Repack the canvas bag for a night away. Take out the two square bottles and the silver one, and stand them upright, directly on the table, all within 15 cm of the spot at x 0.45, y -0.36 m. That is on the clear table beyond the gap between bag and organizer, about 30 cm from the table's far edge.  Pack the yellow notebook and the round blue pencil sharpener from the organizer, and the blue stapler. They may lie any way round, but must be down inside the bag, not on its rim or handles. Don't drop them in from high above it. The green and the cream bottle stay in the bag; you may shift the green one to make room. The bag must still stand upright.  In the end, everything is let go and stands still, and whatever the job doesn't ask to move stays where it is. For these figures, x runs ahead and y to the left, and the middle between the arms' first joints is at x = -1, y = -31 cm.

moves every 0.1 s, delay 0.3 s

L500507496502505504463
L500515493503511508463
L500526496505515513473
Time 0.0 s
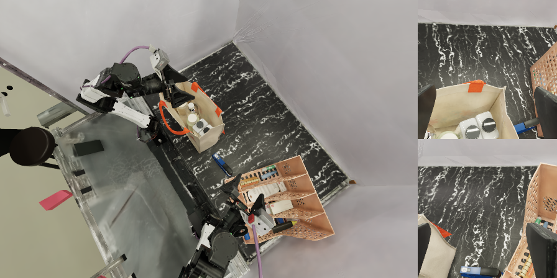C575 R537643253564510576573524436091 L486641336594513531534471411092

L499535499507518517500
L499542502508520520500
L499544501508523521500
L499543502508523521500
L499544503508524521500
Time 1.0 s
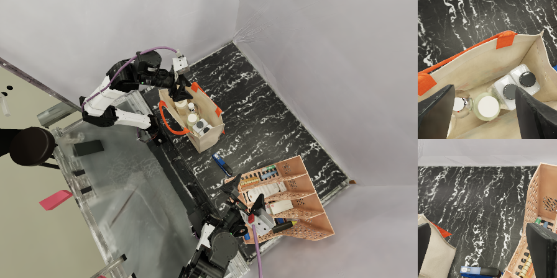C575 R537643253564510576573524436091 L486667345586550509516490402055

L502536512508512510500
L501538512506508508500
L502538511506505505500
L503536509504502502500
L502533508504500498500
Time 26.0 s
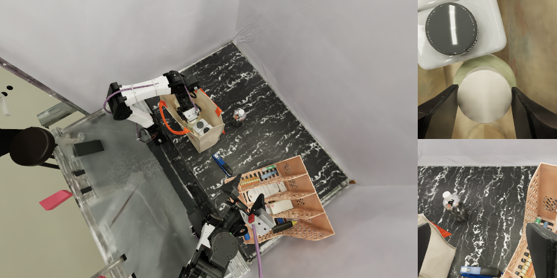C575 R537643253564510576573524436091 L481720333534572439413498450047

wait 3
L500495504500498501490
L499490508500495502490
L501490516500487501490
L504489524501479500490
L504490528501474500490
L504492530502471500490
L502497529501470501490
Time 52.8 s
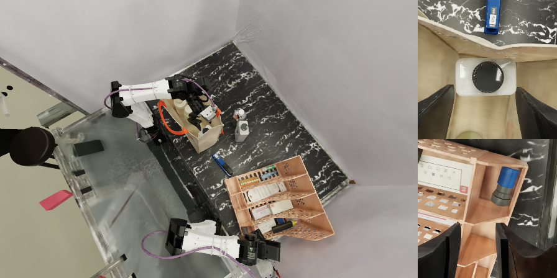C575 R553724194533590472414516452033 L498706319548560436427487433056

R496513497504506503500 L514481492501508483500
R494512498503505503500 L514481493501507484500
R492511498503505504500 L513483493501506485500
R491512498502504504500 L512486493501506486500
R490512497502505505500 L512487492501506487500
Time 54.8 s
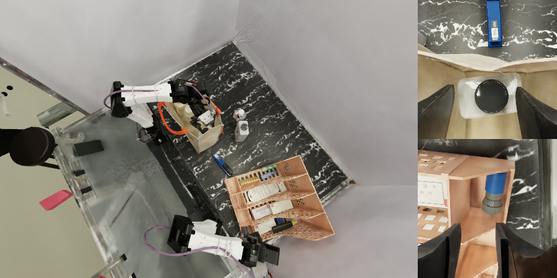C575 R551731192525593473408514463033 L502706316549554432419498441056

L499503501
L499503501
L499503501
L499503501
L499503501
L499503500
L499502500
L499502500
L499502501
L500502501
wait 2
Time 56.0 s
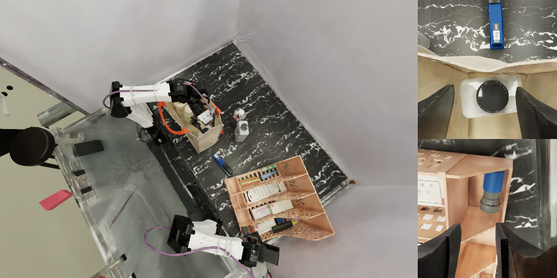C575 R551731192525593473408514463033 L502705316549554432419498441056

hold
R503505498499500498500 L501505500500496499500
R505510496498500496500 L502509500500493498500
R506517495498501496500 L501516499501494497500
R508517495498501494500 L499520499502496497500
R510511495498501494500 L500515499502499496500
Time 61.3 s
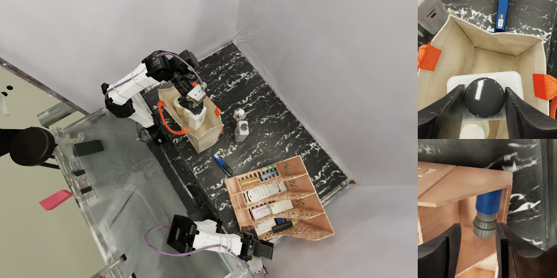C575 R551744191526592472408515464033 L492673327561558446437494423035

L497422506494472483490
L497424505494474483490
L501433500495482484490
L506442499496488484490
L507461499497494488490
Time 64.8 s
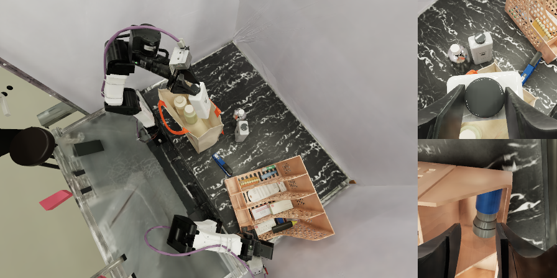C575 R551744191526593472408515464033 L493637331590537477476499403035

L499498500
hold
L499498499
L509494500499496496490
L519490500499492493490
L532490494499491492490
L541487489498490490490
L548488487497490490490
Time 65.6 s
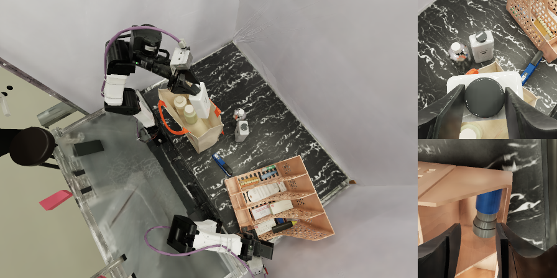C575 R551744191526593472408515464033 L495638330591537480478500402035

L551491487496489490490
L552492487496489491490
L554494486495490491490
L556495485495490491490
L555497484495490492490
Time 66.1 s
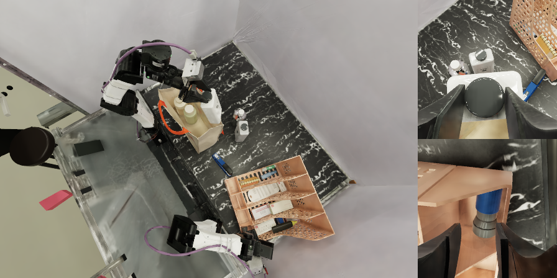C575 R551744191526593472408515464033 L506637322594531483482502402035

L554496482496491492490
L553495481496492491490
L551497481496492491490
L547495480495493489490
L543499479495495489490
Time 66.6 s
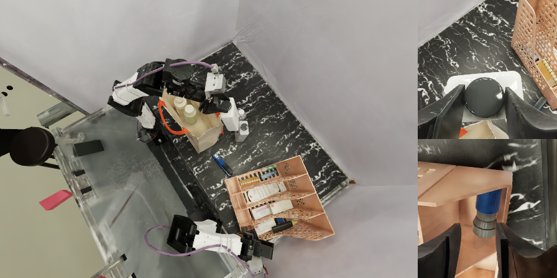C575 R551744191526593472408515464033 L523640315595528489488503401035

L541506477495497491490
L539518476495499494490
L538525475495500496490
L534532475496501498490
L530532476496502498490
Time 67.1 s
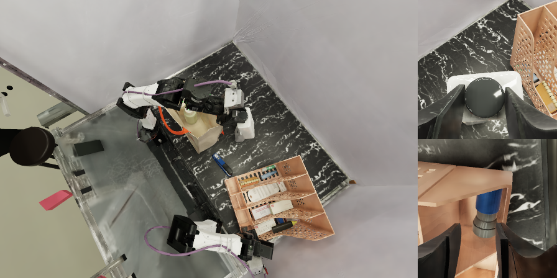C575 R551744191526593472408515464033 L536644307597521491490503401035

L527533479496502498490
L526535481496501499490
R502503500 L523537484495500501490
R505506500501500498500 L520538485495500502490
R506510500 L517541489496499504490
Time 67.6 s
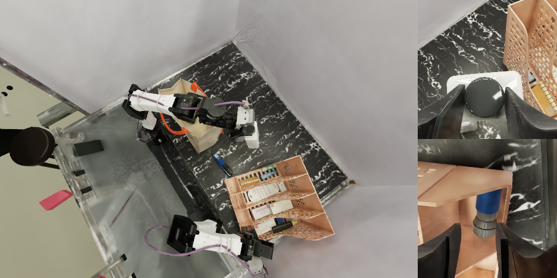C575 R551744191526593472408515464033 L544660300596526489487504401035

R506513500 L515545493497498507490
R505516502 L514547495497497508490
R503518503 L513549497497497509490
R504517504502498498500 L512551499497496509490
R505515504502498497500 L513552501498496509490
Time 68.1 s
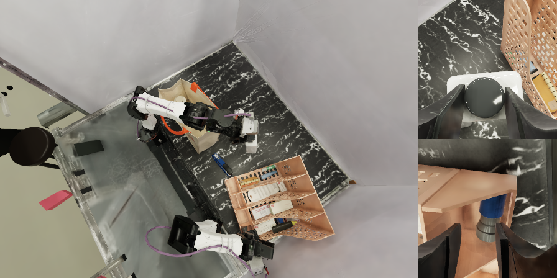C575 R552746191526592472408515464033 L548675298594534489487503401035

R506514505503497495500 L513551501498496509490
R508513506504496494500 L513551502498495509490
R508514507504495493500 L512548503498495509490
R506516509505495493500 L512546504498495508490
R505513507504496494500 L511533505498495505490
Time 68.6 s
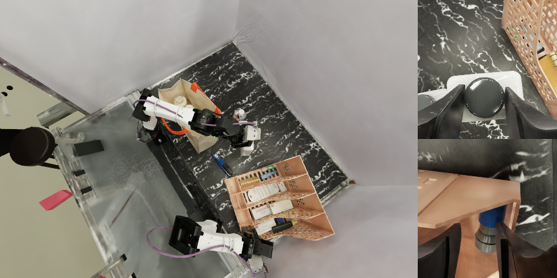C575 R554748191529592472409518462033 L549693298588546491488503401035

R506508504503497493500 L511529506497495503490
R504507502503498494500 L511526506497495502490
R503506502503499494500 L511521505497495501490
R502506502502499496500 L510523505498496501490
R501507502502499497500 L509523504498496500490
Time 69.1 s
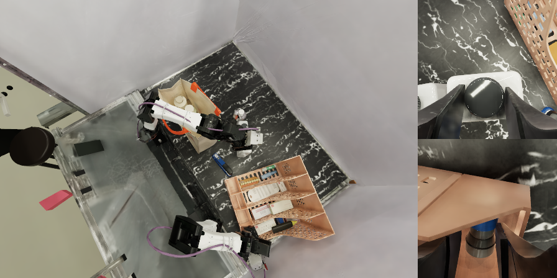C575 R554752193533591476411522460032 L550704298585553492490502401035

R500507503502500497500 L508521504498496500490
R500507503502500497500 L507519504498496500490
R499506503 L507516505498496500490
R499506503 L505517505498497501490
R499506503 L504517505498496501490
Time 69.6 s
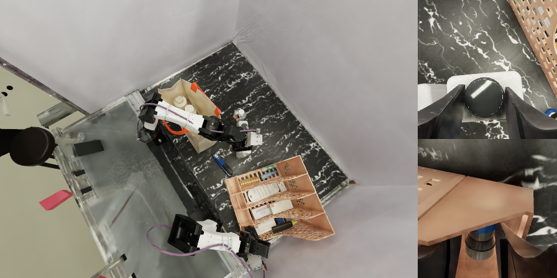C575 R555753192535591477412524460032 L551710298584554493490502401035

R499506503 L504516505498497501490
R499506503 L504516505498497501490
R498506502 L505513505498497501490
R497505502 L505510505498497500490
R497505502501500502469 L506509504498497500522
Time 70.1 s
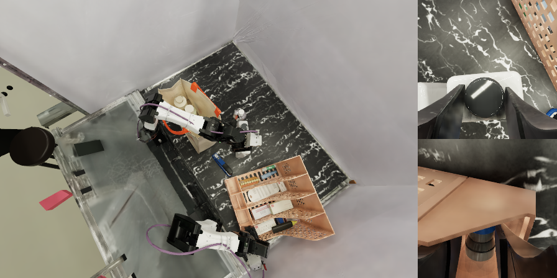C575 R556753193538590477412527460031 L550713298583555493490502401035

R497505502501500502469 L505509504498497500522
R497504502501500502473 L505509504498497500521
R496504502501500502473 L504510504498497501500
R496504502501500502473 L503511504499497502500
R500500500500500500490 L500500500500500500500
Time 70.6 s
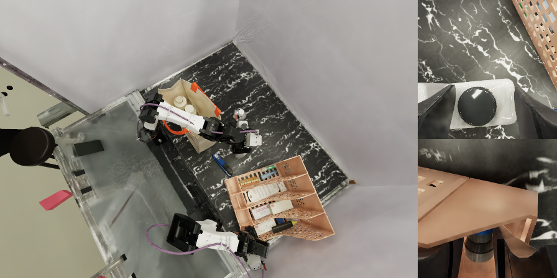C575 R556753193539590478413528460028 L551713298584554493490502400055

L500500500500500500500
L499496500
L499496500
L499496500
R493495502501499502490 L496490501
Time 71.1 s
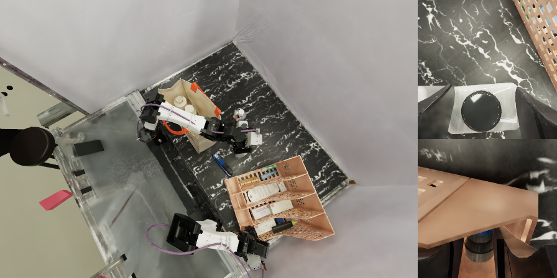C575 R556753193539589478413528460028 L552714299584554494492501400055

R487490503502498505490 L494484502502500499500
R483479502502499505490 L488466502501501497500
R482469501501499505490 L482447502501502495500
R484452499500499505490 L474426506501503497500
R490459499499498503490 L478427505500503495500
R492451499 L475417508500504497500
R492447503497494502490 L469429518501501499500
R494434505495490501490 L464436526501499503500
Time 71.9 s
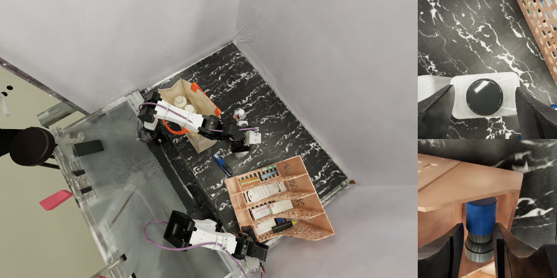C575 R552744193535591479411525461028 L549704300584554494492501400055

R498438511492482498490 L459448532502495502500
R495452518491477499490 L456455533501493501500
R490468523490473502490 L454465533501491499500
R489471522489473502490 L454470533501489499500
R492469520488473500490 L454480535501487499500
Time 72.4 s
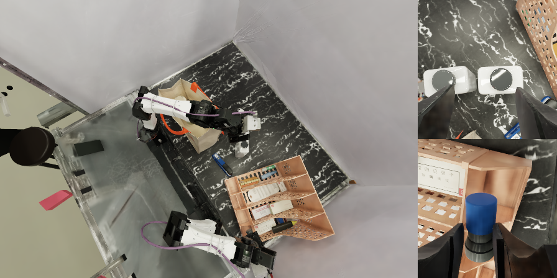C575 R553726196540590481418525449028 L541685308584554497496500400055

R493468519487474499490 L454489536501486501500
R494468518487474498490 L454496537501486502500
R494468518487474498490 L454497537501486502500
R494468517488475498490 L454496537501486501500
R494469518488474499490 L454495536501486501500
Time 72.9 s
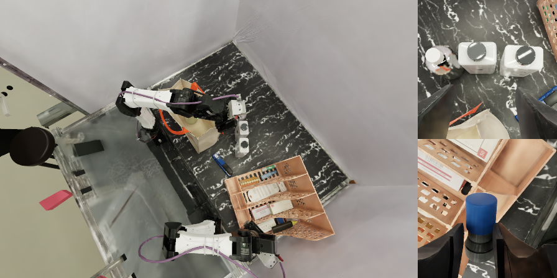C575 R550718207543589488442518421028 L527678320585552509510500400055

R494470519489474498490 L455495535501486501500
R494471519489474498490 L455496534501486502500
R493471521490474497490 L455498534501487502500
R493471522491474496490 L455500534501487503500
R492471524492474495490 L454500533501487503500
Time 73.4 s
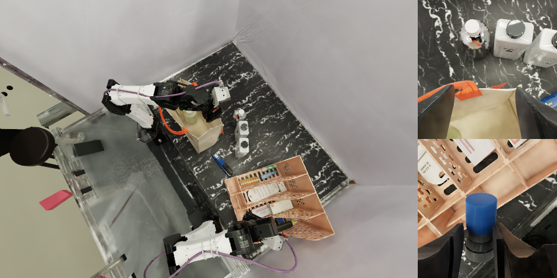C575 R549710217547588496473510404028 L514677332583551523526500403055

R491472525493474494490 L455500532501487503500
R491471527494474493490 L455501530501488503500
R491472529496474493490 L455502530501489503500
R491471531498475492490 L456502530501489503500
R490472533500475492490 L457502529501490503500
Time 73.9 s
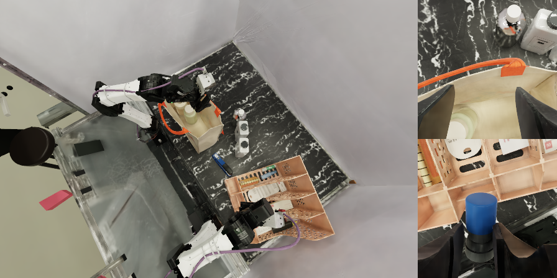C575 R545703230548587508510504401028 L500675345578551536541500409055

R488472535501475491490 L458502527500491504500
R487472536502475491490 L459503525500492504500
R486473538504475491490 L460504524500493504500
R487472539505475491490 L461504523501494504500
R486472541506475491490 L461503522501494504500
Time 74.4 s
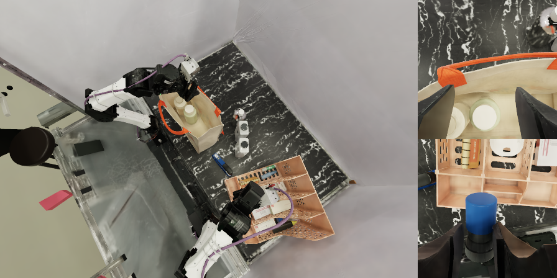C575 R539697244546586525543503410028 L486674358571550549558499418055

R485470544508473491490 L463502522501495504500
R483469547509472491490 L464502521501495504500
R482469547510472492490 L465503521500496504500
R480468548510472493490 L465502520500496504500
R479468548511472494490 L466500519500495504500
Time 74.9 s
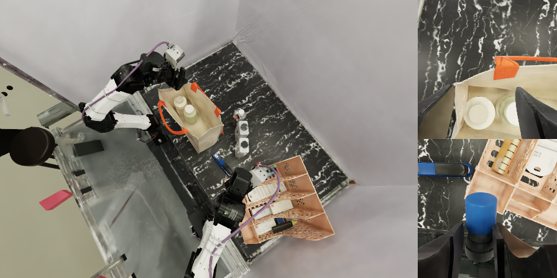C575 R532692258539583540570501429028 L471673372561549562572499430055

R477468547511472494490 L467494517501494503536
R476467547512472495490 L469488515502494502536
R476468543512474495490 L470477514504493500526
R477468540512476496490 L472467514506492498500
R479470534511479496490 L477465511506493498500
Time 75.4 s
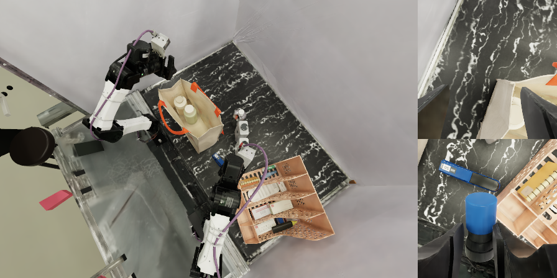C575 R524687273527580554589501455028 L456674384547551572584499445090

R477469535512477497490 L479464510507493498500
R474468538512475498490 L480465509507492499500
R470467541513473498490 L487474504505496500500
R468467543513472498490 L493483499503499501500
R466467542513472499490 L498492494
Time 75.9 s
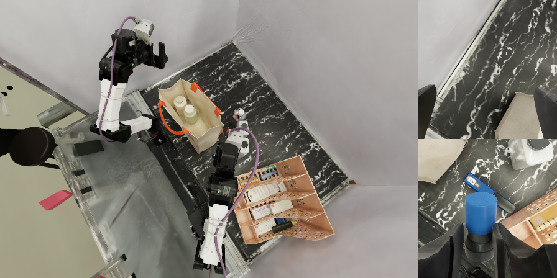C575 R517683285513577563598501478027 L445663392536544582592498461091

R466466541514472499490 L499495493501502502500
R467467542514473499490 L499494493501502501500
R466470542514474499490 L499494493501502501500
R467473544514475500490 L500494494501502501500
R467477544514477500490 L500495496
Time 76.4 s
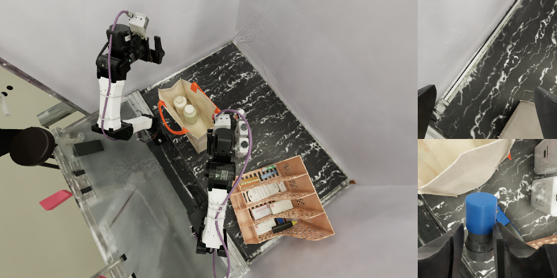C575 R507678300493572569600503508027 L444660394534543584593499463091

R468482544514479500490 L501498497
R469486543513480500490
R471489541513483501490
R474489538512485501490
R479486527511489501490
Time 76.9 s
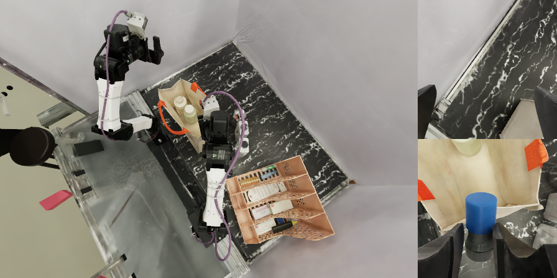C575 R498678315476568569595503531027 L443658392534542584593500462091

R481483524511490501490
R482482520511491501490
R483482518510492501490
R484485517509492501490
R485485515509493501490
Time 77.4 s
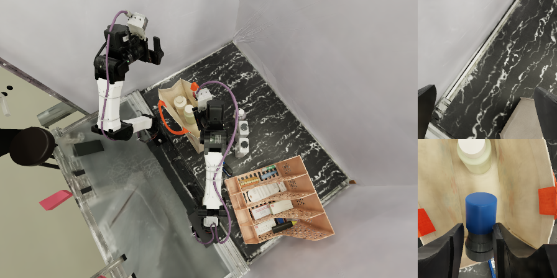C575 R494683325468567567591503540027 L444658392534543584592500462091

R486484513509493501490
R486482511509494501490
R486481512509494501490
R487482513509495501490
R487483513508495500490
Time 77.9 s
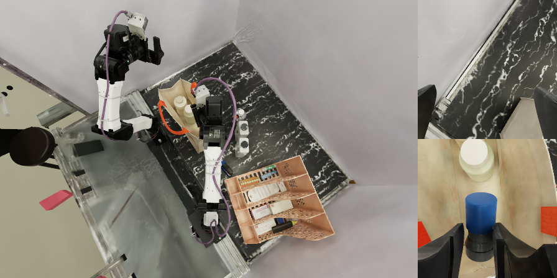C575 R492685329465566566590504544027 L444658392534543584592500462091

R488483510508495500490
R489481508508495500490
R490481503507496501490
R491480502507496501490
R491480502507496501490
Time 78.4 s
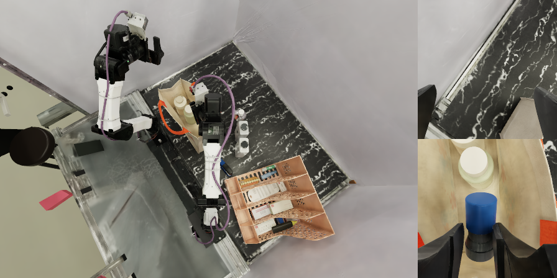C575 R490686332464566566589503545027 L444658392534543584592500462091

R491481502507496501490
R492483502506497500490
R493489501504497500490
R496492501503499500490
R499497501
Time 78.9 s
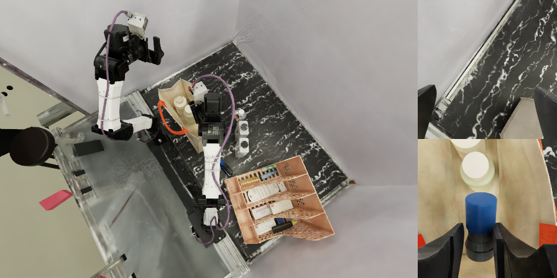C575 R489683333462563568588502547027 L444658392534543584592500462091

R502501501
R502501501
R502501501
R502501500
R502502500
R502502500
R501502500
R501502499
R501501499
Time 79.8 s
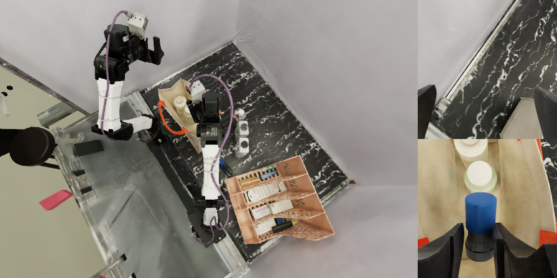C575 R488681333461561569587501549027 L444658392534543584592500462091

R501501499
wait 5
R503507501499500497490
R504515503499500495490
R503529504496499492490
R502538504494498490490
R499537504494497490490
R497540505494496490490
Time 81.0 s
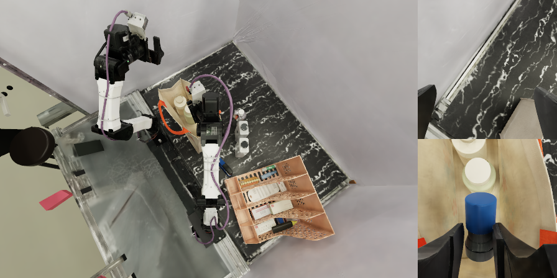C575 R489687334463565567588501548027 L444658392535542584592500462091

R497546506492496490490
R497553508491497490490
R498555509491498490490
R498555509491498490490
R498551509492499491490
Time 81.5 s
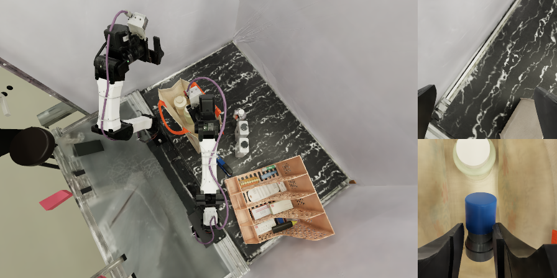C575 R488700333469574559587497550027 L444658392535542584592500462091

R499550509494501491490
R500550507494502491490
R500549505495503492490
R500546506495503492490
R500544505496503493490
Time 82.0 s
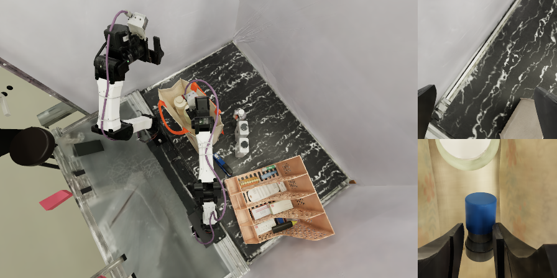C575 R488719334477583550586494550027 L444658392535542584592500462091

R499532505497503495490
R499529503497503496490
R499525502497503496490
R499523501497502497490
R498525499496502497490
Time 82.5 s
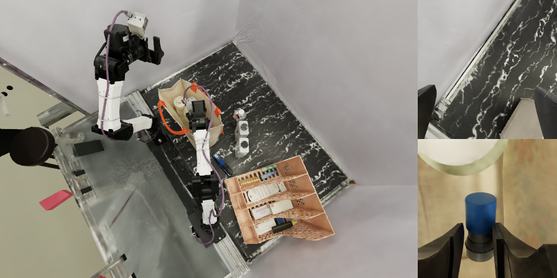C575 R488732335484587547587490549027 L444658392535542584592500462091

R498525499496501497490
R498523499496501497490
R497519499496501498490
R497518498496501498490
R497518497496501499490
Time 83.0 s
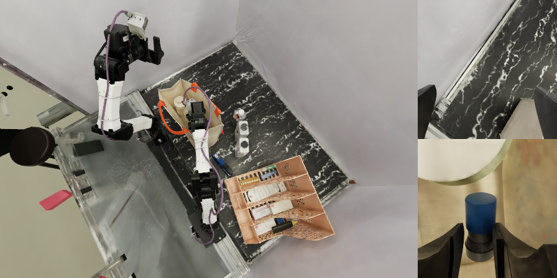C575 R489737335487588545587488548027 L444658392535542584592500462091

R497517496496500499490
R496517496496500499490
R496517496496500499490
R496515497496500499490
R497514497496500499490
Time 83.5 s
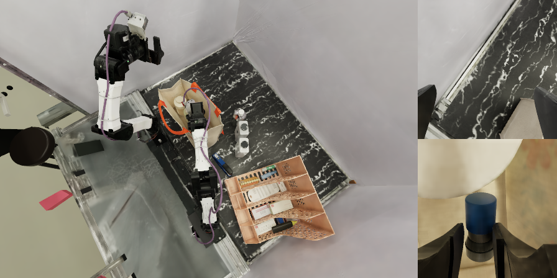C575 R488740335488589544587488547027 L444658392535542584592500462091

R498513497496500499514
R498511497497500499512
R498510497497500499511
R498509497
R498509498
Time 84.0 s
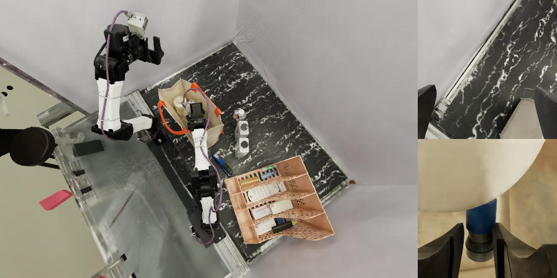C575 R488741335488589543587489548038 L444658392535542584592500462091

R498507498
R499503498
R500498499
R501496499
R501496499
